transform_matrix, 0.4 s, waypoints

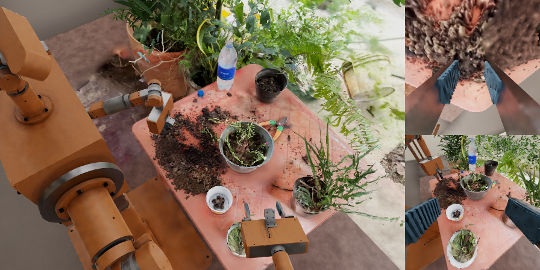R 386 -343 296, 44 75 -50, 86 -50 0, 88. L 354 226 46, 1 -2 -100, -82 -58 0, 33. Camera 67 -482 1189, 30 43 -85, 82 -57 0
right matrix: 0.251 0.864 0.436 0.386 0.435 -0.503 0.746 -0.343 0.865 0.003 -0.502 0.296; gripper: 0.088
left matrix: 0.579 -0.815 0.011 0.354 -0.815 -0.579 -0.017 0.226 0.020 0.001 -1.000 0.046; gripper: 0.033

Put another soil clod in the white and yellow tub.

left matrix: 0.580 -0.815 -0.006 0.352 -0.815 -0.580 0.002 0.251 -0.005 0.004 -1.000 0.050
